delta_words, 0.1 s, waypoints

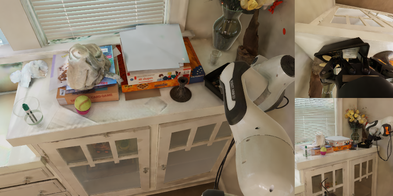R 347 721 628, -15 85 50, -95 1 -30, 62. Camera 757, 0 78 63, 100 0 0

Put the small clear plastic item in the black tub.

R right 4 down 2 away 6 tipaway 1 tipright 1 open 13
